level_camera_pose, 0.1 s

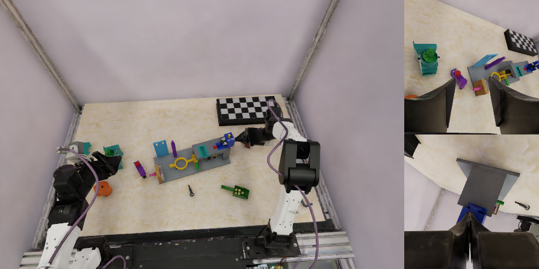R 151 873 567, -61 75 25, 7 37 -93, 0. L -330 748 402, 16 26 95, 88 -47 -2, 58. Camera 983, 0 83 56, 100 0 0
R538718392439575525507537407000 L418687351516526595588453498058

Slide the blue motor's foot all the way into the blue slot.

R536718391439575526507537408000
